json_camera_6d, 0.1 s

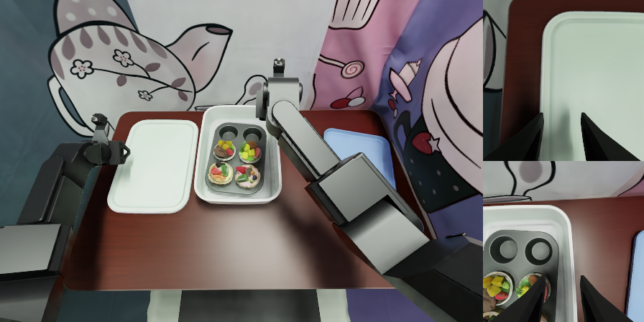R 91 -134 599, 6 2 100, 100 4 -6, 37. L -379 -29 677, 5 -8 100, 100 -1 -5, 39. Base. Camera 628, -1 -50 -86
{"right": {"position": [0.091, -0.134, 0.599], "rotation": [0.042, -0.999, 0.015, 0.997, 0.041, -0.063], "gripper": 0.037}, "left": {"position": [-0.379, -0.029, 0.677], "rotation": [-0.012, -0.997, -0.081, 0.999, -0.007, -0.054], "gripper": 0.039}, "base": [0.000, 0.000, 0.000]}

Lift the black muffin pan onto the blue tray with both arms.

{"right": {"position": [0.089, -0.132, 0.610], "rotation": [0.044, -0.998, 0.055, 0.996, 0.039, -0.079], "gripper": 0.036}, "left": {"position": [-0.365, -0.040, 0.658], "rotation": [-0.007, -0.999, -0.045, 0.999, -0.004, -0.052], "gripper": 0.040}, "base": [0.000, 0.000, 0.000]}
